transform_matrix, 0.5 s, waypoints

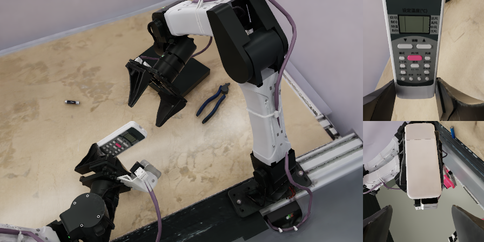R 235 -93 170, -41 84 -34, -36 -50 -79, 80. L 202 24 113, 87 -48 -11, -36 -47 -80, 54. Camera -133 -23 731, 48 -20 -86, -41 -91 -1
right matrix: 0.838 -0.358 -0.413 0.235 0.203 -0.497 0.843 -0.093 -0.507 -0.790 -0.344 0.170; gripper: 0.080
left matrix: -0.332 -0.364 0.870 0.202 -0.742 -0.468 -0.480 0.024 0.582 -0.805 -0.115 0.113; gripper: 0.054

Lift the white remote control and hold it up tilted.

right matrix: 0.841 -0.353 -0.411 0.236 0.204 -0.496 0.844 -0.093 -0.502 -0.793 -0.345 0.171
left matrix: -0.332 -0.365 0.870 0.202 -0.722 -0.495 -0.483 0.023 0.607 -0.789 -0.099 0.119; gripper: 0.042
